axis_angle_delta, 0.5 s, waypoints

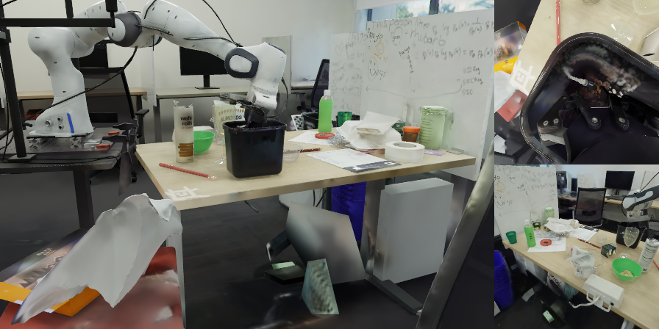R 617 -369 69, -26 6 -96, 68 72 -14, 51. Camera 451 -1581 382, 14 95 -27, 99 -14 0

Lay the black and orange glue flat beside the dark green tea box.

position: -1.2 0.9 -3.1; rotation: 0.87 -0.07 0.48 6.4; gripper: 5.1
